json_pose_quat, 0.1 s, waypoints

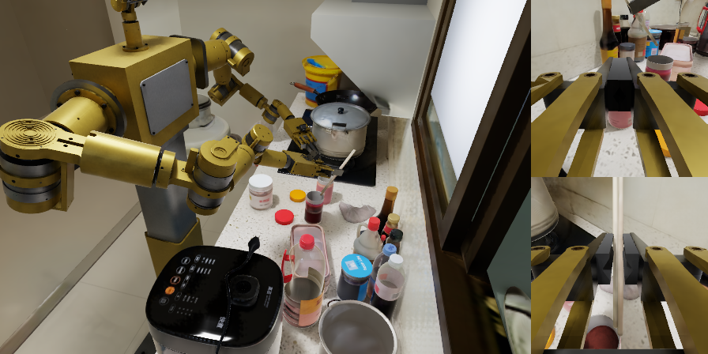R 514 204 220, 61 67 -42, 74 -67 0, 9. L 405 376 168, 66 -73 -18, -74 -67 -1, 0. Camera 626 -814 873, -28 78 -56, 94 34 0
{"right": {"position": [0.514, 0.204, 0.220], "rotation": [0.218, -0.772, -0.341, -0.490], "gripper": 0.009}, "left": {"position": [0.405, 0.376, 0.168], "rotation": [0.256, 0.699, -0.315, 0.589], "gripper": 0.000}}

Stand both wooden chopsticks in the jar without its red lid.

{"right": {"position": [0.484, 0.228, 0.212], "rotation": [0.241, -0.750, -0.370, -0.493], "gripper": 0.000}, "left": {"position": [0.405, 0.377, 0.168], "rotation": [0.261, 0.698, -0.317, 0.587]}}
